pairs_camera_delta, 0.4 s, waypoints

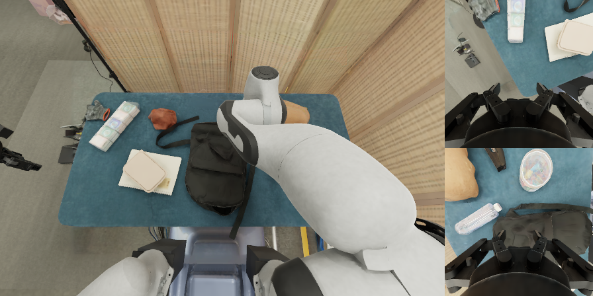R 102 -55 750, -2 43 90, -24 88 -42, 66. L -662 47 601, -1 36 93, 90 41 -14, 85. Camera 835, 1 -36 -93

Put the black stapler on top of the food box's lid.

R: position x=+179 y=-1 z=+8 rotation rx=+5.1 ry=-7.0 rz=-17.8 | L: position x=+0 y=+0 z=+0
